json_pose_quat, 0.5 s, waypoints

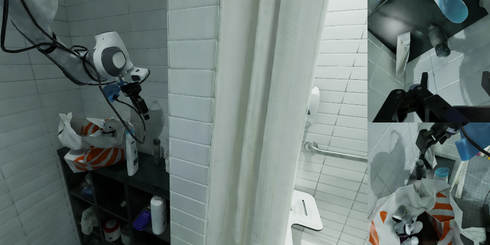R 636 -102 272, 32 -20 -93, 73 68 10, 69. Camera -66 -422 502, 93 19 -33, 20 -98 1
{"arm": {"position": [0.636, -0.102, 0.272], "rotation": [0.190, 0.399, 0.897, -0.029], "gripper": 0.069}}

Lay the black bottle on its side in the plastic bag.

{"arm": {"position": [0.678, -0.141, 0.181], "rotation": [0.308, 0.064, 0.949, -0.032]}}
